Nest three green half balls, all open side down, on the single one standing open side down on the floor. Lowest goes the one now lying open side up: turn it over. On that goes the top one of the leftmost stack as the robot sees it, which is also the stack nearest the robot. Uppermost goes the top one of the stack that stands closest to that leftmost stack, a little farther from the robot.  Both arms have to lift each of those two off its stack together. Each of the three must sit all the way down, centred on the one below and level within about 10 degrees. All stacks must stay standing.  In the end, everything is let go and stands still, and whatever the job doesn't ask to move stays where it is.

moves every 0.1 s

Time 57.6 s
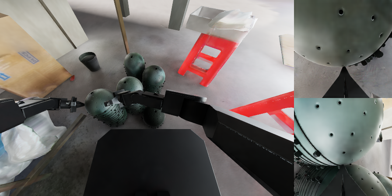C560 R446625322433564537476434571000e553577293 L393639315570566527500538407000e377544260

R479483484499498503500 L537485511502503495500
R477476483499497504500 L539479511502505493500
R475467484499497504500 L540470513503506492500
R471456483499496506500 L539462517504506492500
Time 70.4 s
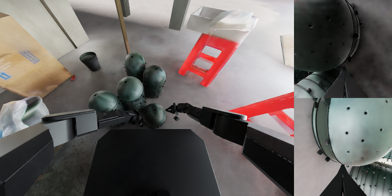C560 R544677320419557512447419525000e591585275 L489674303550584523447550431000e412581273

R504496504 L498497502
R500497503 L497498502
R500498502 L497499501
R500498502 L498499501
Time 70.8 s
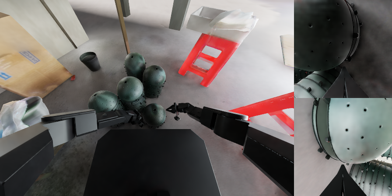C560 R545677321419557513447419526000e592585275 L489674302549584523447550431000e412581272

R499498501
R499498501 L500498501
hold
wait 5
R500487501500502500500 L500484500500501499500
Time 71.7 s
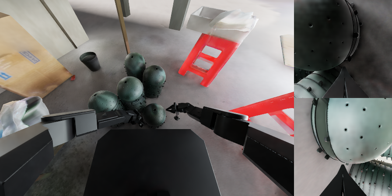C560 R545677321420558514447420527000e594584275 L488674302549584523447550431000e411580273

R500476501499503501500 L500469500500502499500
R498461497500501503500 L501452504501503497500
R493458498500503502500 L504444508502504496500
R485452496499502504500 L503438508502505495500
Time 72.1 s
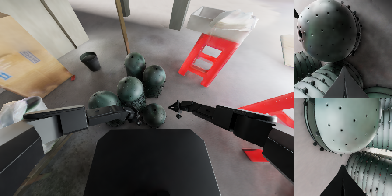C560 R549668322422559519448421532000e607577272 L487661302550584521445550433000e404574273

R483449496499502504500 L500437508502505495500
R483448498500503503500 L494436513502505495500
R483447499500503503500 L492437516502505496500
R480449500500503503500 L487440520502504496500
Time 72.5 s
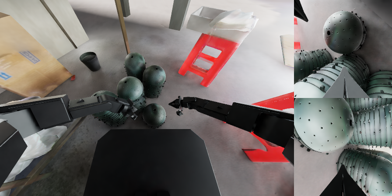C560 R545649323423559524452421539000e619566269 L483636307556581518443553437000e394559275

R479450502500503503500 L485443522502504496500e480466499
R477451502500503503500 L480447524502504497500
R477452503500503502500 L479447527502504496500
R474455504500504502500 L476450530502504497500
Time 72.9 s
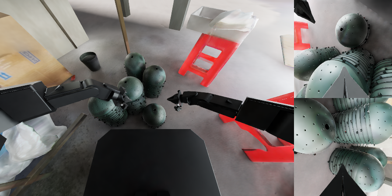C560 R538632325425559530456422544000e623560270 L475616315561578514442556441000e386546275

R472456505500504503500e501494503 L473453532502503498500
R469458505500503503500 L469461536502502498500
R467460507500504502500 L463467542502501499500
R466466507500502502500 L461480542501500500500
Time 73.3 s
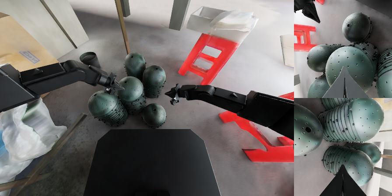C560 R532619329429560536460423549000e623558272 L465600326565575510440559446000e383535274

R463470506501500504500 L465488538501500500500
R467477504500501503500 L468494534501499500500
R478486501 L477499522
R475486503500500502500 L477502523500499501500
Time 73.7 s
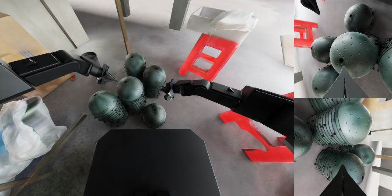C560 R523612332429559538462422551000e619559276 L456597337567574510440561448000e383531275

R472488505499502501500 L476504524499502499500
R465484507500502502500 L469506534500500500500
R474487504 L480505525
R475492504500501502500 L487513522500500500500
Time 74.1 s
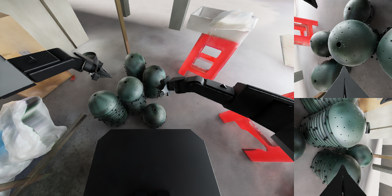C560 R516608335430559540465422552000e615561280 L445598345567573510441562448000e383530277

R473496507499503501500 L487519521
R463494508499502502500 L480527527499501500500
R475495506 L486520517
R481503506499501501500 L490529511498499501500
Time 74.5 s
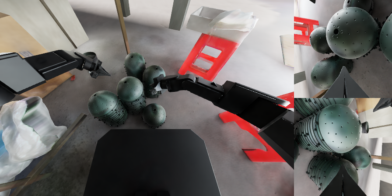C560 R506607337431558542467422554000e606564284 L440602353570571510441565452000e388533282

R481512508498503500500 L494536506498502500500
R473517508498504500500e471519506 L494547508497502500500
R477511501e479515503 L497533505
R487517499 L497531503
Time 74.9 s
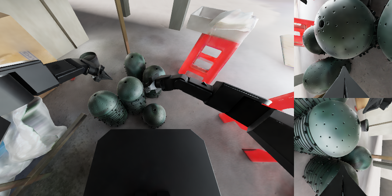C560 R500609341432558545470422555000e600568287 L438614356571570507441566453000e394539286

R494524498 L499530501
R496530497 L502535499
R491523494 L505530497
R490521491 L503523499
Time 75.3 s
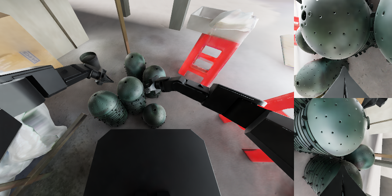C560 R500615344433558547471422555000e598570286 L437622356571570508441565453000e397544288

R493519491 L501520499
R494519491 L502519498
R493517490 L504517497
R492516490 L505515497
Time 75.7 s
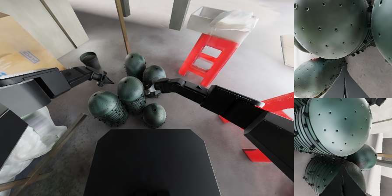C560 R500618344433558547471422556000e598571286 L436627356571570508441565452000e400547289

R492515490 L505514497
R492515490 L505515498
R493515490 L505515497
R493512490 L505512497
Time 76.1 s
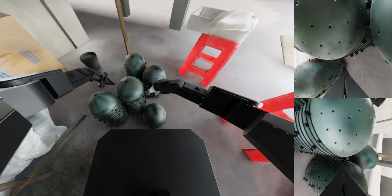C560 R500620344433558547471422556000e597572285 L436630356571570508441565452000e402548290

R493511490 L504509497
R492509490 L504507498
R492509490 L506506498
R492508490 L507506497
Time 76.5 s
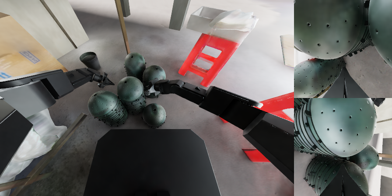C560 R500621344433558546471422556000e597572285 L436630356571570508441565452000e402549290

R493508490 L507506497
R495507492 L506504498
R498503496 L502503498
L499500499
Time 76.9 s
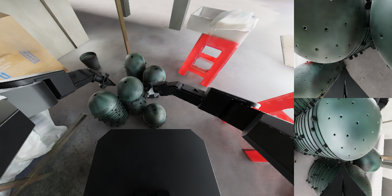C560 R499623342433559545470423556000e596573285 L438631356571570507440565452000e403549290

L498500499
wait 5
R496508500 L504506498
R492517500 L508513496
R490517499 L512511496
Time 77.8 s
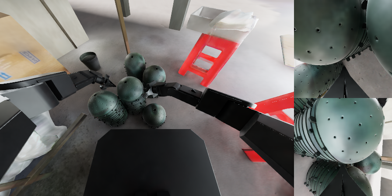C560 R497625342432558545470422555000e594574285 L438634355570571507440564452000e403551290

R492511499 L516503497
R493501502 L517495500
R492498503 L519493499501502498500
R490494501 L521492500
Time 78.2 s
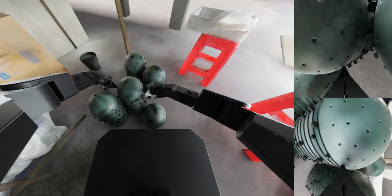C560 R494628341432559544470423556000e591575286 L442636354570571506440563451000e404552290

R486492500 L524491500
R483489498 L532489499501503497500
R479487496 L540488499501505496500
R477480495500499503500 L542481498501506495500
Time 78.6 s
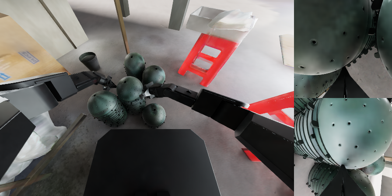C560 R493628341436562546468424557000e590576286 L441636354566575509439560448000e402550289

R476474494500499504500 L544475497501506494500
R476466494500498505500 L545466496502507493500
R473458491500496506500 L545458495502508492500
R470446491502496507500 L545450494502509491500
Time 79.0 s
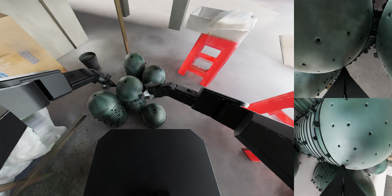C560 R493625339440566545466428561000e590575287 L441631353563577510439557446000e398546287

R471438493503496508500 L547447493501509490500
R473431493503496509500 L550441490501508491500
R477428493503496509500 L554436487500508491500
R480444495504496509500 L557449487501510489500
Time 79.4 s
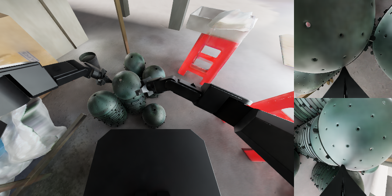C560 R490611337438565544467428561000e591572288 L439617352561578512441555441000e391538284

R488446492503496508500 L565448481501510489500
R490460491501496507500 L566461481500510489500
R487464496504496507500 L562467482502514489500
R490456495503497507500 L566456478501511489500
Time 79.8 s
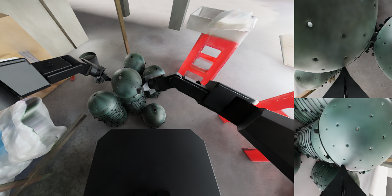C560 R492605334438566542467429562000e594570288 L441611349560579513443554438000e388535281

R489459493502497507500 L565459478500510489500
R487462497504496508500 L563462482502514488500
R489471495503496507500 L564469480501513489500
R489474494502496506500 L564474479500513489500e506506505
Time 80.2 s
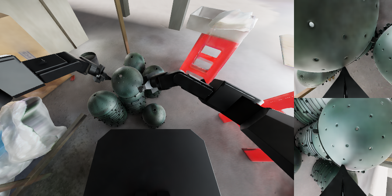C560 R495601334437565542467428562000e597569288 L443606348560579514444554437000e386533280

R491472493502496506500 L566470476500513489500e505506504
R490472491501496507500e501499499 L565471476501512490500
R489472492502496507500e500500500 L563477475500513489500
R487473493502497508500 L561478474500513489500
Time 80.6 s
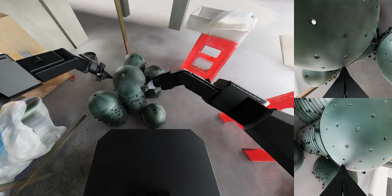C560 R498599333437565541467429562000e599568287 L446602347559579516444554437000e385533278

R487475491501496507500 L560480473499512489500
R488474491501496507500 L561478472499513489500
R488474492502496507500 L560478474499513489500
R487474492502496508500 L559477474499513489500
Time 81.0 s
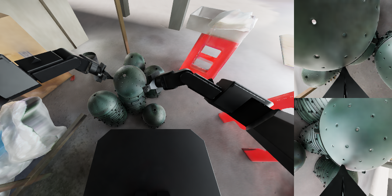C560 R500598331436566540466429562000e602568286 L448601344559579516446554435000e384533277

R487474491501496508500 L559478473499513489500
R486475491501497507500 L559479474499513490500
R484476493502497507500 L556480476500513490500
R482477493502496507500 L555481478500513489500
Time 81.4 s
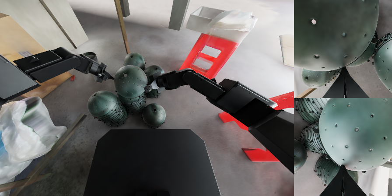C560 R502598331436566540467429562000e603567285 L449600343559579516446553435000e384533277

R482478493502496507500 L554482478500513489500
R481478494502496507500 L554482479500513489500
R481477494502496507500 L554482479500513489500
R481478494502496507500 L554481479500513489500
R481478494502496507500 L554481479499513489500
R481478494502496507500 L554481479499513489500
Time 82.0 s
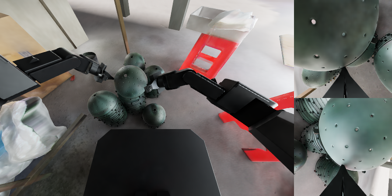C560 R502598331436566540467429562000e604567284 L449600343559579516446553435000e384533277

R491478488502497507500 L562480472499513489500
R502477482501497507500 L571480465499512489500
R499477484501497507500 L569480467500514489500
R502479482501498507500 L570481464498513489500
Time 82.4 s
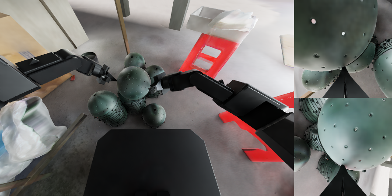C560 R507597328436565540467429563000e609566281 L455600339559579516447553433000e384534276

R494479485501497508500 L563481471499511490500
R504480481500498508500 L572479465498512489500
R497481486501498507500 L564480470499511490500
R493481488501497506500 L561479473500514489500
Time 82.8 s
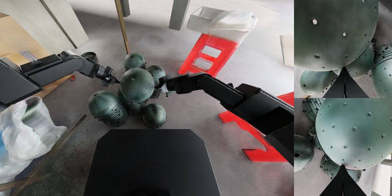C560 R513596324435565540470430564000e615565276 L460600335559579515448551431000e384536276

R497481485500496507500 L564479469499510489500
R497481485500496507500 L562479470499510489500
R507483481499497506500 L570478461497511489500
R496483485499497507500 L561479469498510491500
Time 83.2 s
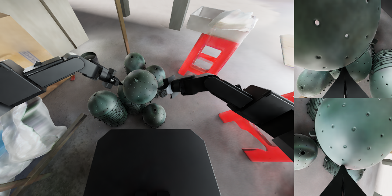C560 R518596321435565539470431566000e619563273 L466599330558580515451549428000e385538276

R497482486500497506500 L561477469499512488500
R500482483498496508500 L563478465498509490500
R498482484499495508500 L560478466498509489500
R505484483498496506500 L566478461498510489500
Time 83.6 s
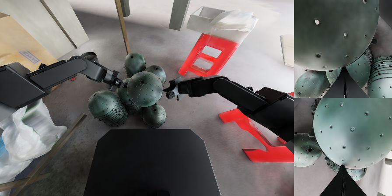C560 R525596318433565536471433569000e625560267 L472599326558580514454547425000e386541277

R502483483498495507500 L562478463497507491500
R498483485499496506500 L558477466498510489500
R499488485498495506500 L559481463498508489500
R502491480496492509500 L562485458496504491500
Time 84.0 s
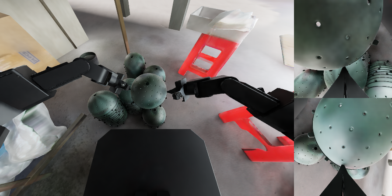C560 R531596315431565531471436571000e629556263 L478600321556582516458544420000e388544278

R502492484497494507500 L560483458496508489500
R498493488498496505500 L557481463497510489500e519519512
R492499489496493507500 L553491464496505491500
R497511488495492507500 L559501459494503490500
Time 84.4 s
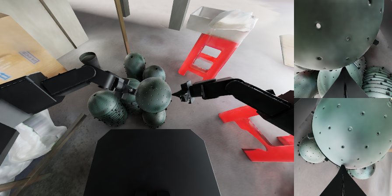C560 R538599313429566525469439573000e633553259 L484604315554583516463540416000e391550278

R495513490495493507500 L558501458494504489500
R485518491494492506500 L551502463494505490500
R477523494493491506500 L546505469494504490500
R469526496493490507500 L541508476495501491500
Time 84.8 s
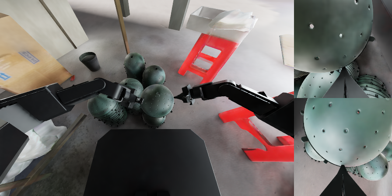C560 R543612314429568517466445577000e632555260 L490614307553584512467533412000e394558277

R462525496493489508500 L537510485496499492500
R459523495494488509500 L536510489497499492500
R457521496495488509500 L536510492498499492500
R456521494495488509500 L536510493498500492500
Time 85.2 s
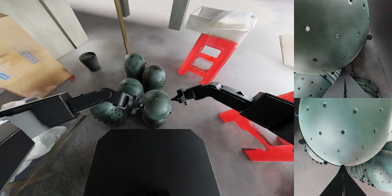C560 R541626319427568508461450577000e625560267 L490627303550586511472528408000e397565274

R456522494496488509500 L536512495499501492500
R457524492496488509500 L536511498500501492500
R458526490496488508500 L537511500500501492500
R459526489497488508500 L537511503501501491500e524522502
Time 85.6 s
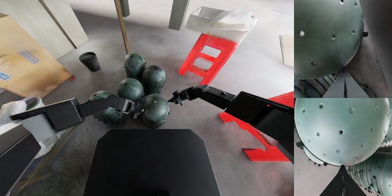C560 R540639322426567501456451575000e617565273 L491641300548587508472524407000e401570273

R459521487498489508500e470521513 L537506505502501491500e523519502
R460518485497491507500e472520509 L537502507502501491500
R462515484497493508500 L535497513504501491500
R464516481497493507500 L536495512503500491500
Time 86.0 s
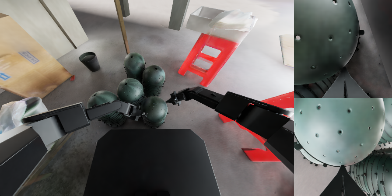C560 R538647325425566498454450573000e611569277 L492651299548587507472523407000e404575272

R464514477496493507500 L535491510503500491500
R464511477496493507500 L534489510503501491500
R465508478497493506500 L534486512504501491500
R465507478497494506500 L535484512504500491500
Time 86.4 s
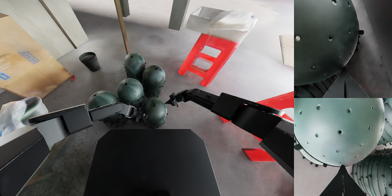C560 R538652325425566498454450573000e608571278 L492657299548587507473523407000e406577272

R465506477496494507500 L535483512504500491500
R465506477496494507500 L535483512504501491500
R465506478497493506500 L534483513504501491500
R465505478497493506500 L535483512504501491500
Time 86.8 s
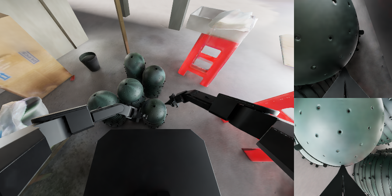C560 R538656325425566497454450573000e606572278 L492660299548587507473523406000e408578272

R466503478497494506500 L535480512504501491500
R466500478497494506500 L535477512504501491500
R466498479497494506500 L535475513504501491500
R466497479497494506500 L535475513504501491500
R465497479497494506500 L535475513504501491500
R465497479497494507500 L535475513504501490500
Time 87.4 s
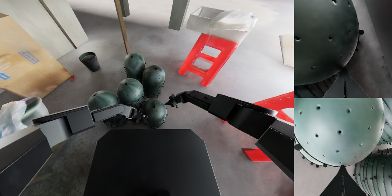C560 R538657325425566497454450573000e605573278 L492660299548587507473522406000e408578272

R465497480497494507500 L535474513504501490500
R465497479497494506500 L534475513504501491500
R465496479497494506500 L534475513504501491500
R464496479498494507500 L534475513504501491500
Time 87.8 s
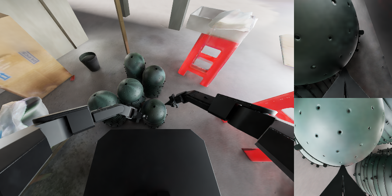C560 R538657325425566497454450573000e605573278 L492660299548587507473522406000e408579271

R464495479498494507500 L534475513504500491500
R466504478497494506500 L536481512504500491500
R466512478497494507500 L538487511503500491500
R467521478496494506500 L540491510502499491500
R467525477495495506500 L540492511502498491500
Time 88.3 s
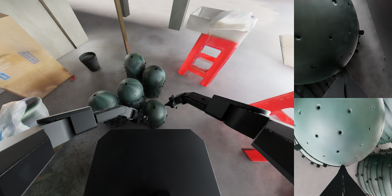C560 R539662325424565497454450573000e601575279 L493665298548587507475521406000e410581271

R466524478496495506500 L540493513503499491500
R466522478497495505500 L540493515504500491500
R465518478496495505500 L540491515504500491500
R464514479496494506500 L540488515504500490500
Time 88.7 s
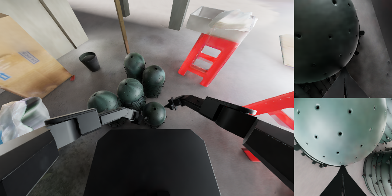C560 R540671325425566497454451574000e595578280 L494672298548587506475520405000e414583271

R469508483497494507500 L532487513504501490500
R476504486497495506500 L525487511504501491500
R484502490497495505500 L516490509504500492500
R489502494498495504500 L508494507504499493500
